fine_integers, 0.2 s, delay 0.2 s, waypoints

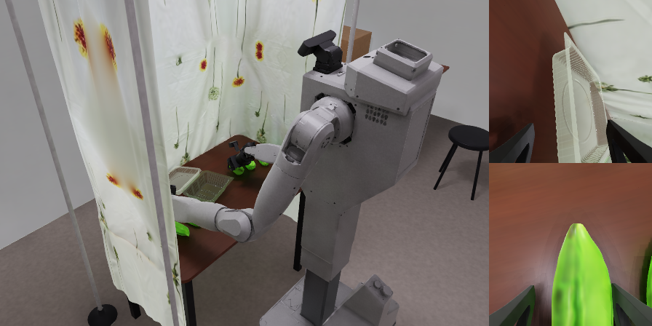R 657 -110 32, 64 -10 -77, -22 -97 -6, 63. L 713 290 55, 79 -50 -37, 19 -37 91, 61. Base. Head 0 60. Camera -634 1220 1317, 56 -61 -56, -74 -67 0
65673,-10987,3246,29102,-3534,10676,6336,71347,29017,5516,18723,7880,7907,6087,0,0,0,0,10554

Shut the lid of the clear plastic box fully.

65820,-10852,3846,29023,-3607,10799,6410,71328,28978,5444,18727,7885,7826,6106,-1,0,-9,0,10555
